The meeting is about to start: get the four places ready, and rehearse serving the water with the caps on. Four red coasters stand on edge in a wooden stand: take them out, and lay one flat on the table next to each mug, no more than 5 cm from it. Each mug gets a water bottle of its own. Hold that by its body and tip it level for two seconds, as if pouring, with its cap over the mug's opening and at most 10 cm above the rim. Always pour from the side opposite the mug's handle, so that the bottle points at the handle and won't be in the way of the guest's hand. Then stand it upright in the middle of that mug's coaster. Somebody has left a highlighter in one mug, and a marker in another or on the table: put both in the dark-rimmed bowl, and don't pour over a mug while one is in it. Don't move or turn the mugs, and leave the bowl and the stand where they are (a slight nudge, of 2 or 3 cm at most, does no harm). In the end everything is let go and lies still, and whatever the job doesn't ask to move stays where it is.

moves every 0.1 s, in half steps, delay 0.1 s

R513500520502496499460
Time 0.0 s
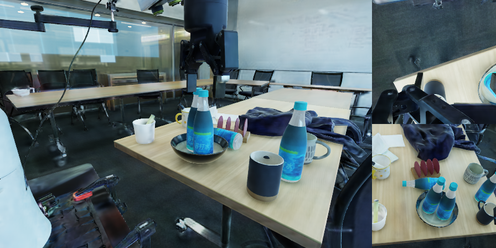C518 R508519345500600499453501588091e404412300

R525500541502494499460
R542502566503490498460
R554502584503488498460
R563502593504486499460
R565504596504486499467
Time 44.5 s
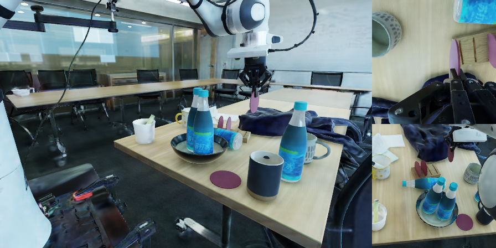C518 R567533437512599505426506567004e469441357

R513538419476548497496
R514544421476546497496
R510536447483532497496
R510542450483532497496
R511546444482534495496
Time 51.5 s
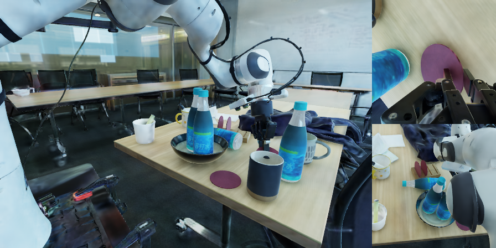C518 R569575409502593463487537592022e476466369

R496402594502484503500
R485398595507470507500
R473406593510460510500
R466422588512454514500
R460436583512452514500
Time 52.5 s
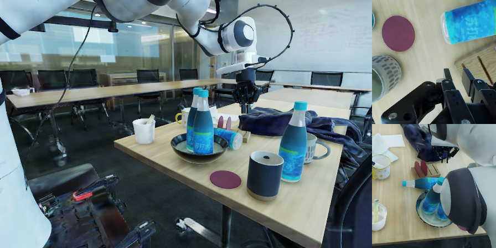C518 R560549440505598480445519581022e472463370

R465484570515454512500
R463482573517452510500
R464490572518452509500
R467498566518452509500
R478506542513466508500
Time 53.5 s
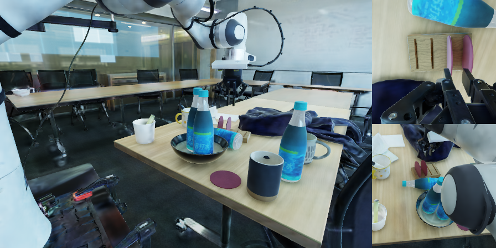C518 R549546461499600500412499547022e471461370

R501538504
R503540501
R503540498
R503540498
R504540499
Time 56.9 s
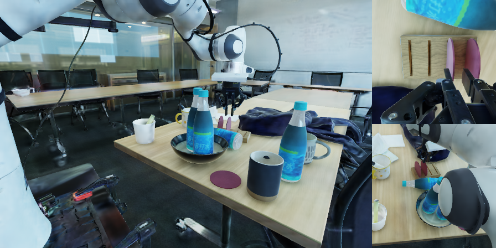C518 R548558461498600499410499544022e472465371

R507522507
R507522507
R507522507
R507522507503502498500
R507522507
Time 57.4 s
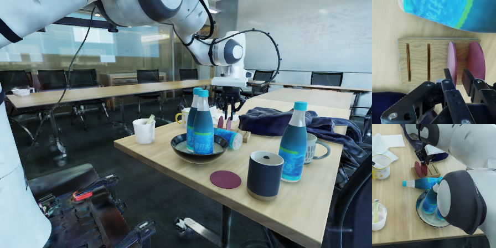C518 R548563461498600499410499544022e472467372

R507520510
R507514510
R507508510
R507504510
R507502510
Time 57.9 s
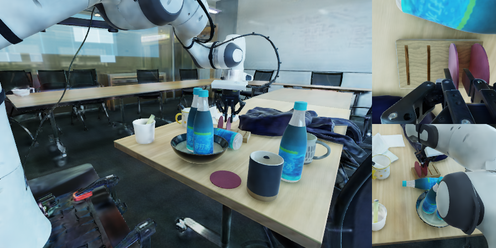C518 R548565461497600499410498544022e473469372

R507502510
R504502507
R502502503
hold
hold
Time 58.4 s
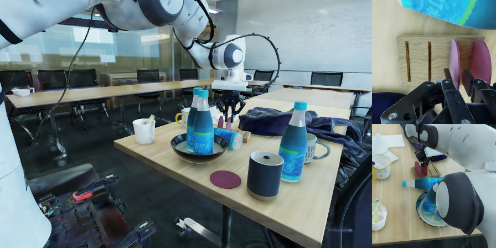C518 R549565462499600500410499544022e473469372

hold
hold
R499500498500500500478
R499500498500500500478
R499500498500500500482
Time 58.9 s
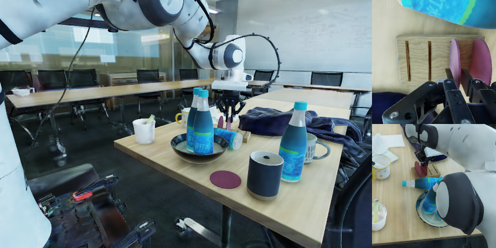C518 R549565462499600500410499545008e473469372

R499500498498500501493
hold
hold
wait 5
R497486499
R497470499
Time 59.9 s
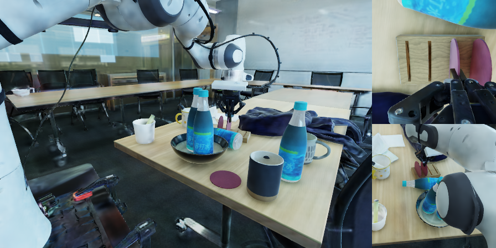C518 R549565462499600500411499545004e473469372

R498450501
R498432501
R498400501
R497374499
R481358501502498503496
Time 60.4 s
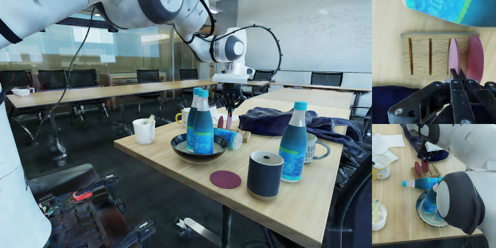C518 R550556462498600500411499545004e472467372

R463352503502492506496
R436390509503486512496
R414432515505480518496
R400468517505476521496
R424492508504480517496
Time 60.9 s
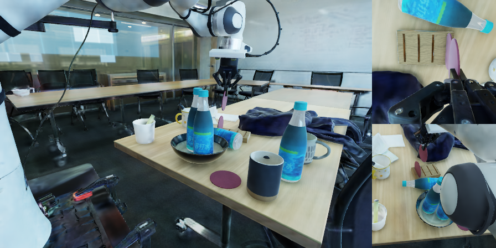C518 R542535465493600501409493540004e470460371

R423506504503480515496
R417510503504478517496
R404512505503476519496
R422506499503480515496
R421508501503480515496
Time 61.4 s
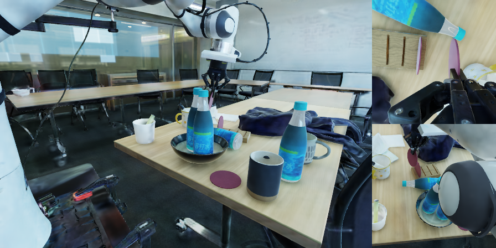C518 R526539470481598501406482530004e468458371

R416514501505480514496
R406520503504478517496
R424514498503482512496
R425518500505482511496
R425522503508482512496
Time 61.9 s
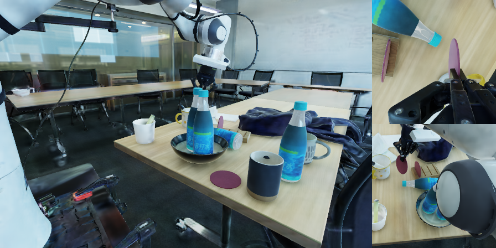C518 R513544472472596499406473521004e466457372

R417528506509480513496
R435522503508484509496
R435528503508484509496
R432534507510484510496
R425542510511482512496
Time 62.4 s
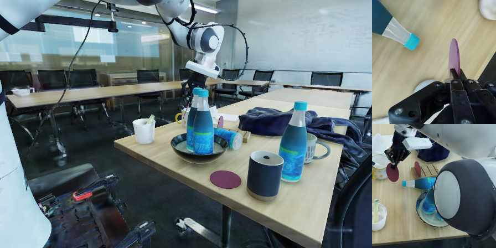C518 R501549473465594498407466513004e466457372

R441534509510486510496
R451540509510486508496
R462542509511488505496
R468542510511490505496
R470540509511492505496
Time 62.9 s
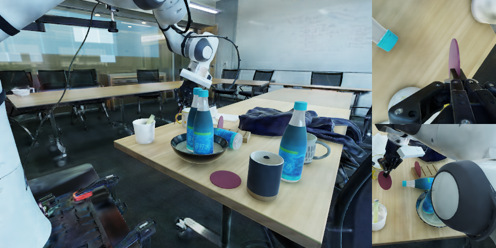C518 R491557475460591497409460505004e465458373

R477530508509492503496
R483524507508494502496
R489520505507496500496
R493518504507496500496
R494520506507498500496
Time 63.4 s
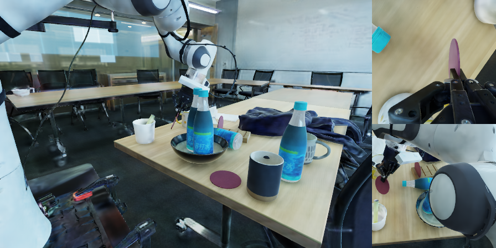C518 R488563475458590497409458503004e466460374

R496520505506498498496
R496520505506498498496
R496514505506496498496
R496510505508496497496
R497504507508496497496
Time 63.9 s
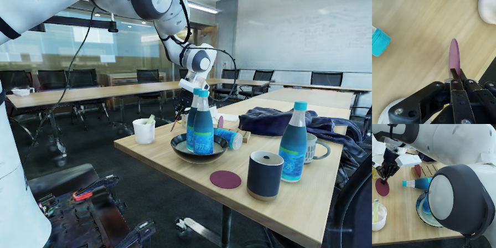C518 R488566475457590497410457503004e466462375

R497502507508496497496
R498500504506498498496
R498500504506498498496
R496500501
R494498499
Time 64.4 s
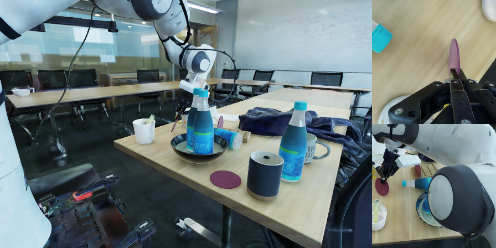C518 R489567476458591499409458501004e466462375

R495494496
R497492495
R498492494
R499494496
R501496497
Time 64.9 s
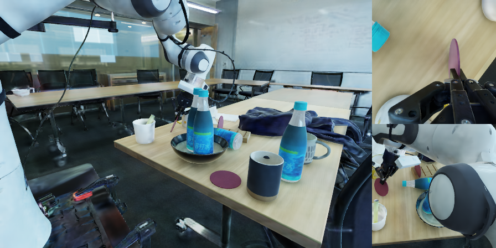C518 R488567476458591500409458500004e466461374

hold
R504502499
R504502499
R503502501
hold
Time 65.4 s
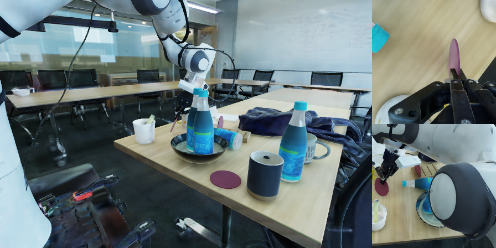C518 R488566476458591500409458501004e466460374

hold
hold
R499502503500500500518
R499502503500500500518
R499502503500500500516
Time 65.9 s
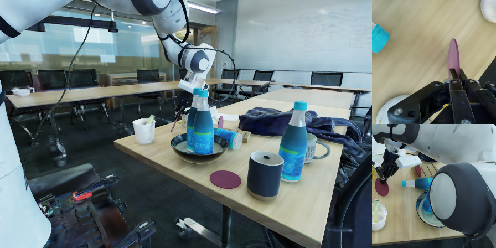C518 R488566476458591500409458501016e466460374

R499502503500500500506
hold
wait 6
R517516503
R535530505
R558550507502498499500
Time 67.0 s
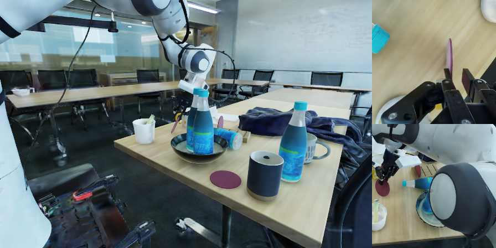C518 R488567476458591500409458501022e466463375

R575564504
R574564503
R579548499
R584528499
R579470495495496496500
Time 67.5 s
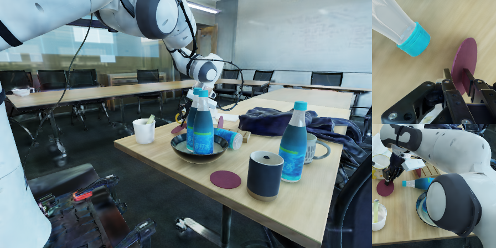C518 R498577476457590501410457501022e469472376

R571420491493496493500
R555392467480490485500
R541380446468486478500e477486513
R526392427457486471540
R514404418450486469540
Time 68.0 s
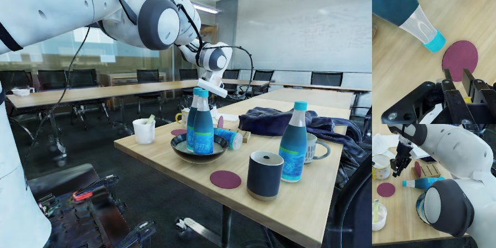C518 R508562471462592490407462499026e469477378

R508420412449486467540
R508428408447488468540
R510436404447488468540
R510438401447490468535
R512442403448490470525
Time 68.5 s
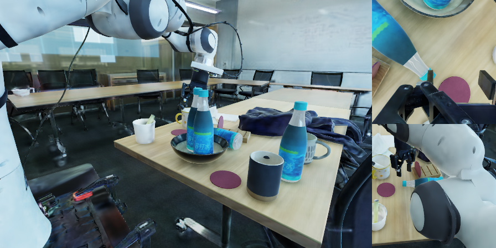C518 R507550457480589459403477497075e462473381

R512444403447492471515
R509450402445492472505
R509456407448492473500
R510466433461496478500
R513480438463498481500
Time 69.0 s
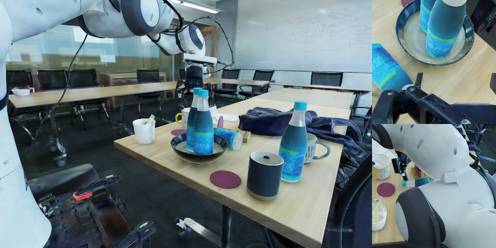C518 R506543442495575434401489495091e456473384

R516488438466500485500
R517492440466500485500
R517494454474500486500
R515496466482500488500
R515494473489500491500
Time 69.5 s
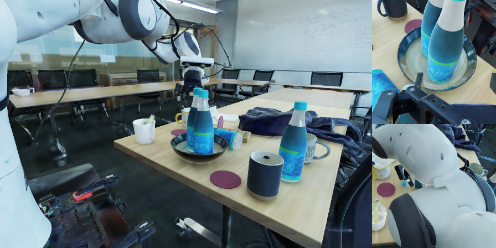C518 R507544434499564423400493495091e454475386

R514492471490500492500
R514494471493500493500
R514492474493500493500
R511492473496500493500
R511490473497502492500
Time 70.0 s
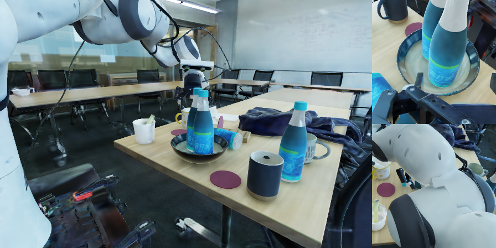C518 R507546431499562421400493495091e454475386

R511488473497502492500
R510484476497502492500
R510484479498502494500
R512484482498502494500
R510484483498502494500
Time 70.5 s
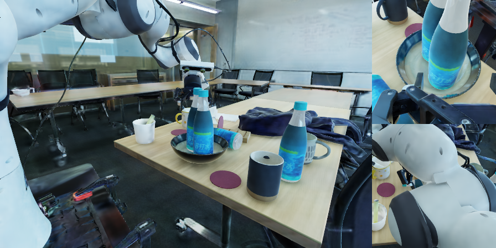C518 R507547430500562421400494495091e454471385

R509486484498502494500
R504492488
R502498492
R499504496
R500506500
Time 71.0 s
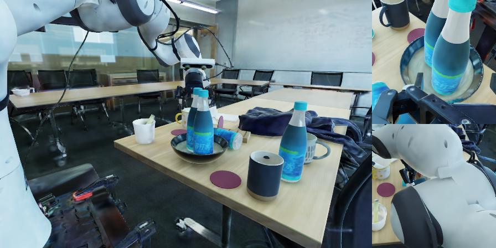C518 R508544428501561421400497496091e454468384

R499504503
R499502506
R499502506
R499500506
R499500506
R501500504
R501500504
R501500504
R501500504
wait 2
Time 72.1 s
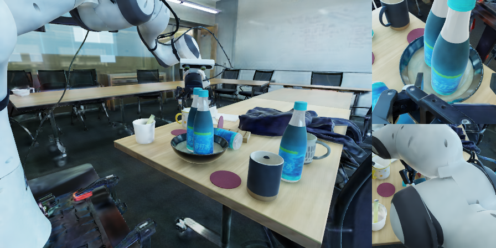C518 R508545428501561421400497496091e454467384

hold
hold
hold
hold
hold
hold
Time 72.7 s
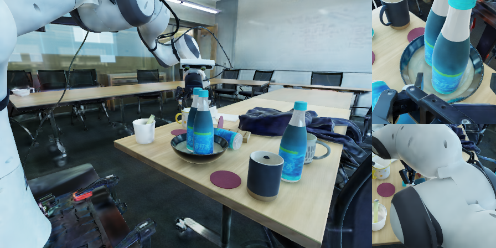C518 R508545428501562421400497496091e454468384

hold
hold
R501496497
hold
hold
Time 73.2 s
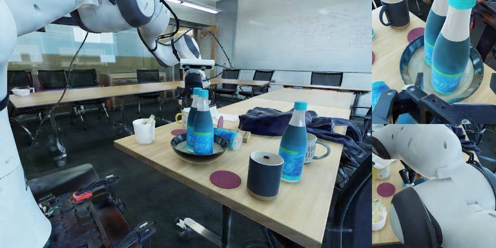C518 R508545428501561421400497496091e454468384

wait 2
R500512483
R502524467
R502536453
R501540441499498498500
R499534438
R494524441
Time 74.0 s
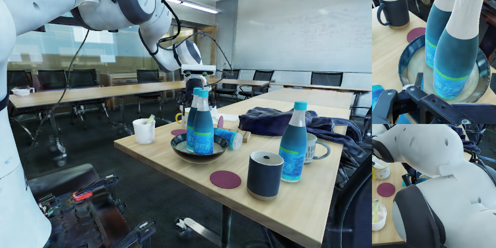C518 R510552423501560420400497496091e455466383

R491516448
R491506458
R491504462
R492504467
R493506468
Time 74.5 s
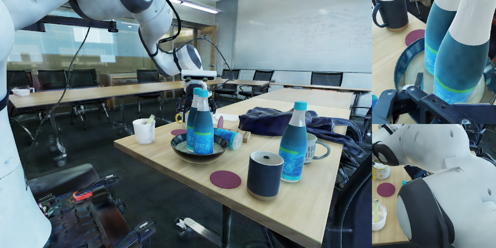C518 R509554418501559419400497496091e455461381

R495508467
R496508469
R496508469
R495506472
R494502477
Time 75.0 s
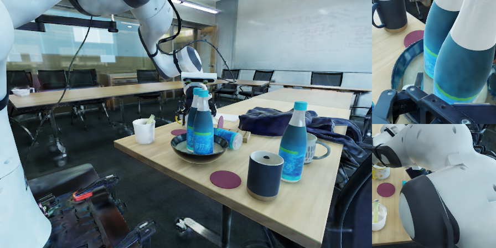C518 R509556415501559419400497496091e455459380

R495498482
R494496485
R495496486
R495498486
R494498485
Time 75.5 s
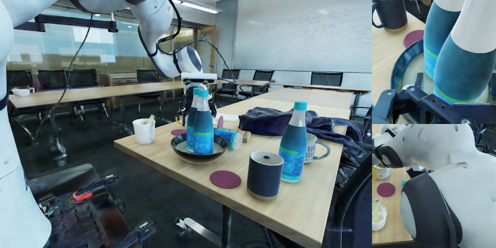C518 R510556415502560420400498496091e455457379

R492500481
R492506481
R493510486
R496510493
R499506498
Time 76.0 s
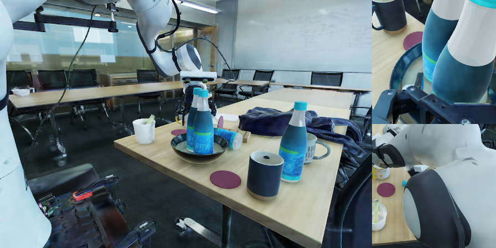C518 R509556412502561421400497496091e454454378

R501502504
R502500506
R502500506
R502500506
R502500506
R502500506
R502500506
R502500506
R502502503
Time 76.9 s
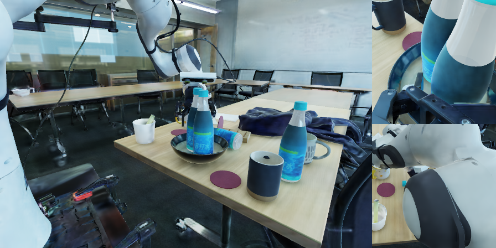C518 R509556412502561421400497495091e454454378

hold
hold
hold
hold
hold
